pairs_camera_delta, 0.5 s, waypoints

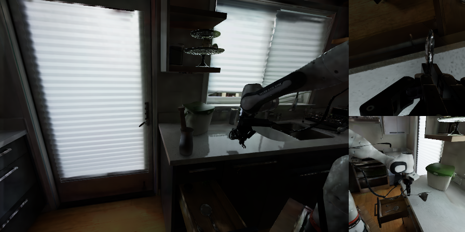R 408 158 848, -1 95 32, -100 -3 6, 9. Camera 475, 3 -96 -29

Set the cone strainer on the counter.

position x=+24 y=+11 z=+112 rotation rx=+6.4 ry=+0.4 rz=+0.7 grip=-9
